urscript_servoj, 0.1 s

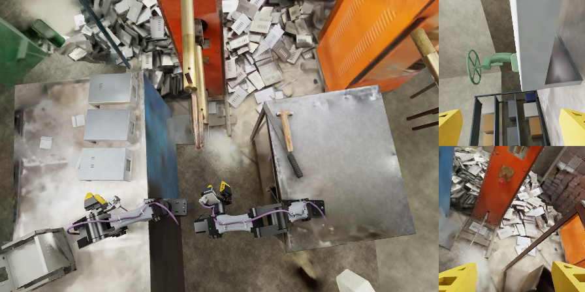R joints 100 123 78 -54 69 74, 95 68 73, 93 9 -35, 24 -88 41, 56. L joints 112 122 25 81 86 113, 52 625 63, 90 44 -2, -7 9 -99, 73. Camera 23 -6 1257, 21 5 -98, 0 -100 -5
servoj([1.7368, 2.1517, 1.3625, -0.9504, 1.2108, 1.2981]) # right
rq_move(102) # right
servoj([1.9498, 2.1377, 0.4399, 1.4162, 1.4944, 1.9643]) # left
rq_move(56) # left

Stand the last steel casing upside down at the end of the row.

servoj([1.9590, 2.0794, 0.4225, 1.3410, 1.4878, 1.9175]) # left
rq_move(52) # left
